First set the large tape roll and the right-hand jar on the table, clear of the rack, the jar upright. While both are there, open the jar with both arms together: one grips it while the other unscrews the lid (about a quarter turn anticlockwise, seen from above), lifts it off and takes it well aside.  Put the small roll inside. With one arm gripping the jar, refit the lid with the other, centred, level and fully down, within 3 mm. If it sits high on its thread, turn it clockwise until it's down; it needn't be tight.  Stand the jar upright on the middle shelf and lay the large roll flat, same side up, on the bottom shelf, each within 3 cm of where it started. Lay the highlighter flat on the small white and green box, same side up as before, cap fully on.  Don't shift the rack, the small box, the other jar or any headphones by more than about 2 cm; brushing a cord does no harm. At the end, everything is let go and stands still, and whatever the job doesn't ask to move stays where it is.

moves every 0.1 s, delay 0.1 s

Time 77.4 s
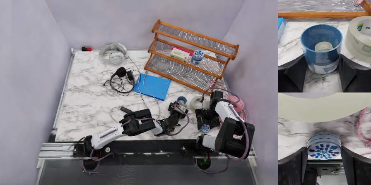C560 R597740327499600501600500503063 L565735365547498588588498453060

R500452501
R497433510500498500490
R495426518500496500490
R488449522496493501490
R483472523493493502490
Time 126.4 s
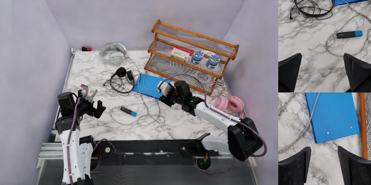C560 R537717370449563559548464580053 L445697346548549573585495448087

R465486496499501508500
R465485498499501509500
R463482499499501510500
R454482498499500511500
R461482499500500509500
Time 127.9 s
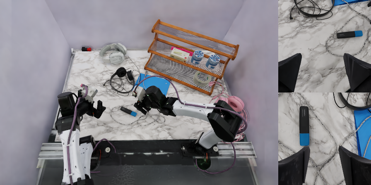C560 R498720356432562540543489590057 L445697346548549573585495448087

R451483494498499512500
R457483495499499511500
R467488498500500510500
R475492501501501509500
R478496501501500508500
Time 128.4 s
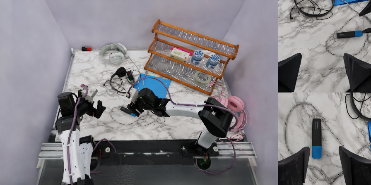C560 R487722353428559536542496591057 L445697346548549573585495448087

R480498499501500507500
R482497499501500507500
R483496498501500507500
R485497498501499506500
R487499497501499505500
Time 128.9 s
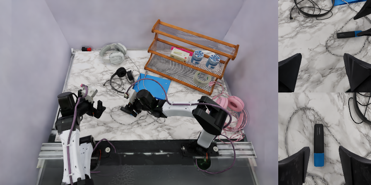C560 R483725354426557536542497591057 L445697346548549573585495448087

R488501496500499505500
R489500495500499504500
R490498495500499504500
R492496495500500503500
R492494496501500504500
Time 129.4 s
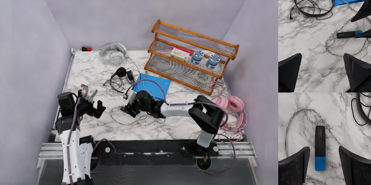C560 R481727354425556535542498591057 L445697346548549573585495448087

R493495496501500503500
R494495496501500503500
R495495498
R498497500
R499498501
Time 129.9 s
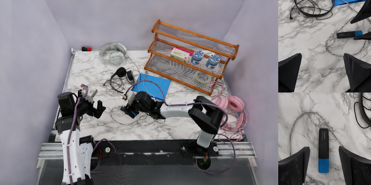C560 R480726352423553535541499591057 L445697346548549573585495448087

hold
hold
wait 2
R500509501
R499516501499501500500
R498522501
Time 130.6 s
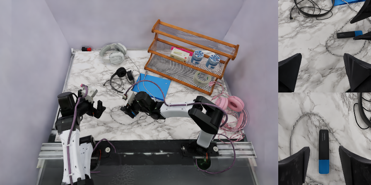C560 R479726353423553535541499591057 L445697346548549573585495448087

R499518501
R498513501500500502495
R497507502501500503495
R497507502501500503495
R498508501
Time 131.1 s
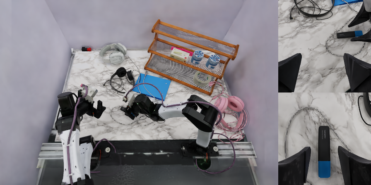C560 R479733353423553535542500591053 L445697346548549573585495448087

R498508501500500501495
R499507501
R499509501
R499507500
R499505501
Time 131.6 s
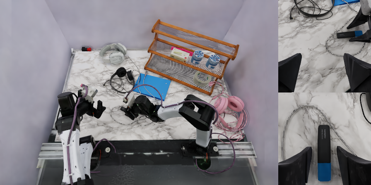C560 R479736353423553536542500591049 L445697346548549573585495448087

R499502501
hold
hold
hold
hold
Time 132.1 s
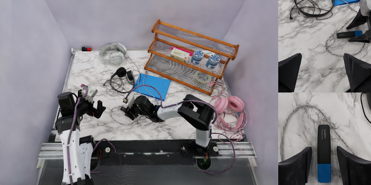C560 R479737353423552536542500591049 L445697346548549573585495448087

R500501500499500500460
R500501500499500500460
R500500500500500500462
R500500500500500500474
R500500501500500500474
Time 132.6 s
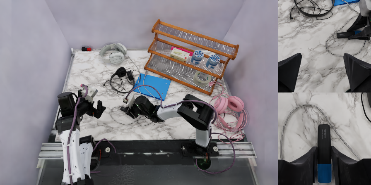C560 R479737353423552536542501591026 L445697346548549573585495448087

R500500501500500500474
R501478501
R502456501
R508436506502501498490
R512418511504503499490
R523417521508505497490
R538431528509508493490
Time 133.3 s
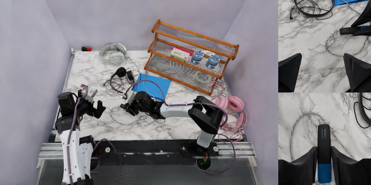C560 R479722353423552536543500590026 L445697346548549573585495448087

R547455531509509489490
R549470529508509487490
R546474526509508488490
R543471526510507490490
R541464528511507491490
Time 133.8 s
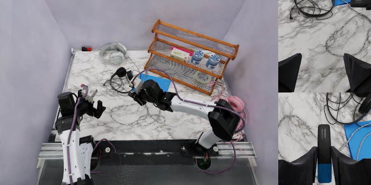C560 R493709364432556548552490585026 L445697346548549573585495448087

R540459529512507493490
R540458529513507493490
R541459528513506492490
R541460527512506492490
R541460527512507492490
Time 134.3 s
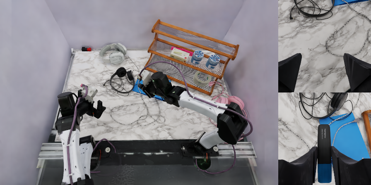C560 R507700374442556559558478578026 L445697346548549573585495448087

R541460527512507492490
R542460526512507492490
R542459526513507492490
R542459525513507492490
R542458525513507491490
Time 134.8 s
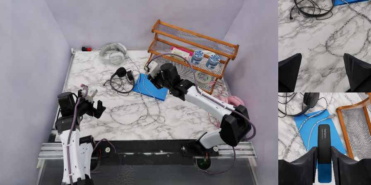C560 R521692385452554570563466570026 L445697346548549573585495448087

R541458526512506492490
R542459527512506492490
R541462526512506492490
R538468528510505492490
R536472531509504493490
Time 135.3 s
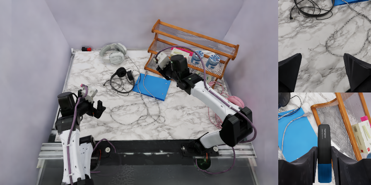C560 R535683395463549579566455560026 L445697346548549573585495448087

R531477531508503494490
R528486533506501495490
R521491532505499496490
R516488532506497497490
R510484524506497498490
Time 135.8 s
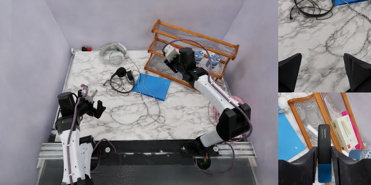C560 R547682407472549583567449553026 L445697346548549573585495448087

R506482520507496499490
R504481518507496499490
R505482519506496500490
R505484518506497500490
R504484516505497500490
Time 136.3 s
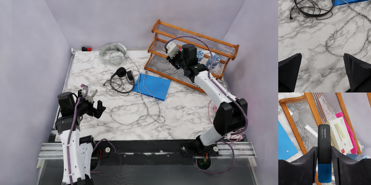C560 R550683413471548583566448553026 L445697346548549573585495448087

R503484513505497499490
R503483513506497499490
R504484513506498499490
R505485512505498499490
R503484510505498500490
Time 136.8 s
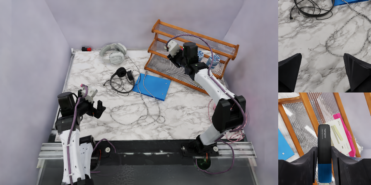C560 R552684417471548583566448554026 L445697346548549573585495448087

R502482508505498500490
R501481506505498500490
R500481505505498500490
R500482505505498499490
R501484504505498499490
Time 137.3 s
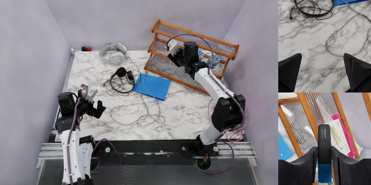C560 R552684418471548583566448554026 L445697346548549573585495448087

R501486504504498499490
R501490503503499500490
R500494501
R499497500
hold
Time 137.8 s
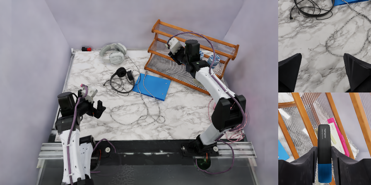C560 R552680419470545584565445553026 L445697346548549573585495448087

hold
R506504510
R511507520500500501490
R511507521
R512511522
R508512518499499501490
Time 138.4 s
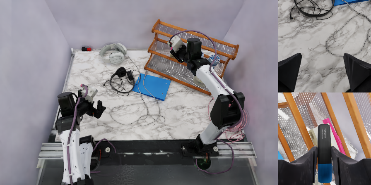C560 R556681424470544585566446552026 L445697346548549573585495448087

R506509518
R506509516
R504510512
R502510509
R500507507
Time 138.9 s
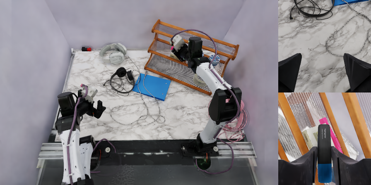C560 R559685430469544584566447552026 L445697346548549573585495448087

R501508507
R503509507
R503509507
R504510507
R502508505
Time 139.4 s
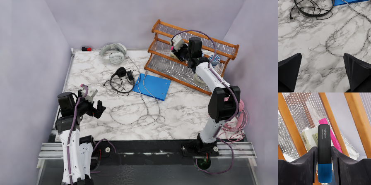C560 R559687432469544584566446552026 L445697346548549573585495448087

R501506503
R500505502
R500504501
R500505501
R500505501
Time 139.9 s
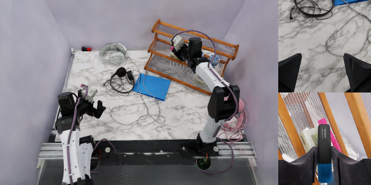C560 R559687432469543584566446552026 L445697346548549573585495448087

R501505501
R501505500
R501503500
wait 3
R500501499499500501514
R500501499499500501509
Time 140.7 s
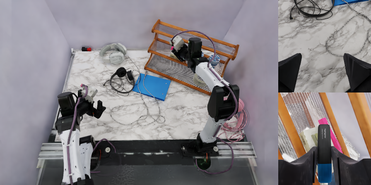C560 R559688433469544584566447553026 L445697346548549573585495448087

R500501500499500501509
hold
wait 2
R496494497
R493486494
R485481482
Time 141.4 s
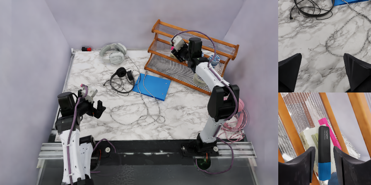C560 R559688433468544584566447553036 L445697346548549573585495448087

R480478471
R481482470
R480481462
R483486457
R485495456498503500500
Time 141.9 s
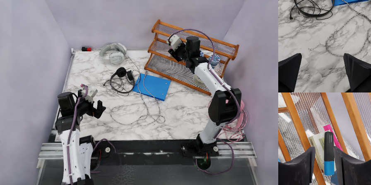C560 R553681427466543584565446554036 L445697346548549573585495448087

R482496453497503500511
R483495455498504500511
R486496458498504500509
R492499467498504500500
R496500472498505500513
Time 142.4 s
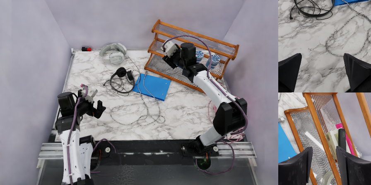C560 R544678413465542583564446555046 L445697346548549573585495448087

R499503475497505499513
R497505474497504499510
R497503475498503500500
R499502478498504500500
R500502480498504500500
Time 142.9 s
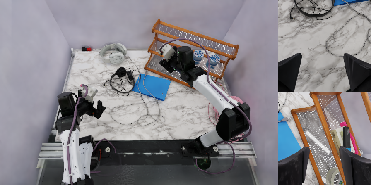C560 R541677406466543584564446554059 L445697346548549573585495448087

R500502482498504500500
R499504482498503500500
R500504481498503499500
R501504483498503499500
R502503486498503500500
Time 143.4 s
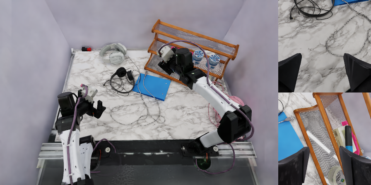C560 R539677403466543584565446554059 L445697346548549573585495448087

R504504488498503500500
R505504489498503500500
R504504490498503499500
R504504490498503500500
R503503491
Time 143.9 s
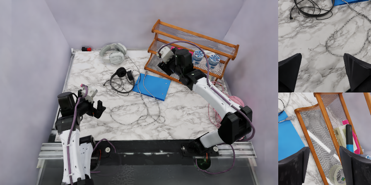C560 R539677402467543584565446553059 L445697346548549573585495448087

R502502494
R502502498
R500502500
R500502500
hold
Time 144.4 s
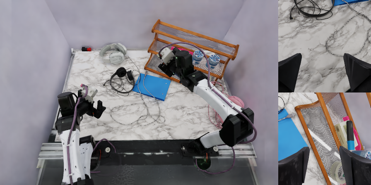C560 R540677400469544584566447553059 L445697346548549573585495448087

hold
hold
hold
hold
hold
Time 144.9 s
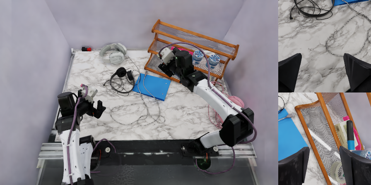C560 R540677400469544584566447553059 L445697346548549573585495448087

hold
hold
hold
hold
hold
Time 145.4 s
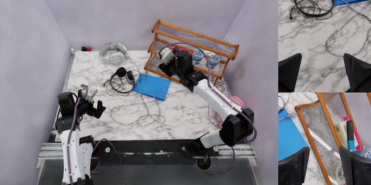C560 R540677400469544584566447553059 L445697346548549573585495448087

hold
hold
hold
hold
hold
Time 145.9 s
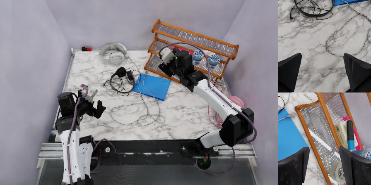C560 R540677400469544584566447553059 L445697346548549573585495448087

done
